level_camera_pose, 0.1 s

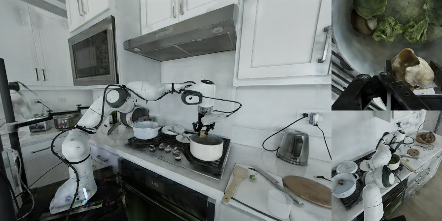R 239 282 763, 8 94 33, -97 14 -19, 52. Camera 459, 0 16 99, 100 1 0
R560571441508594533403514481052

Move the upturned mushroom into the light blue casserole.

R547559443508594533401512489052
